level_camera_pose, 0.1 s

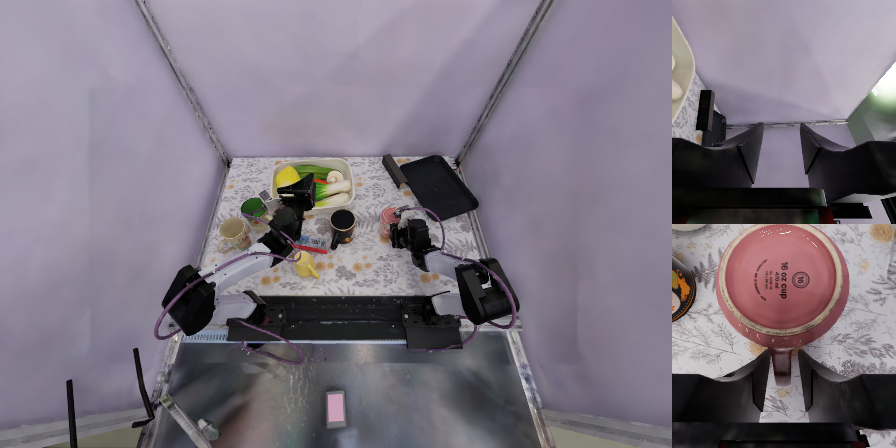R 226 922 489, -26 57 78, 95 0 31, 36. L -90 642 534, 7 -10 99, -6 -99 -9, 45. Camera 972, -1 86 51, 100 1 0
R556730372474557578595500531036 L477660383507490599494401491045

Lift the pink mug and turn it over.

R556730372474557578595500531000 L486663378517492598495400493046
